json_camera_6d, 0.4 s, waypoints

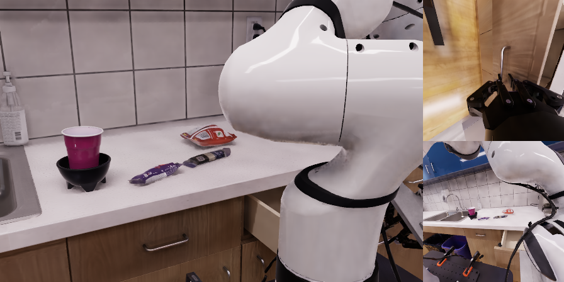R 413 224 945, -29 61 74, -39 -78 49, 24. Camera 568, 0 -96 -29
{"arm": {"position": [0.413, 0.224, 0.945], "rotation": [-0.874, 0.142, -0.464, -0.388, -0.778, 0.494], "gripper": 0.024}}

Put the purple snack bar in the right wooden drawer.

{"arm": {"position": [0.420, 0.198, 0.914], "rotation": [-0.878, 0.132, -0.461, -0.388, -0.760, 0.522], "gripper": 0.024}}
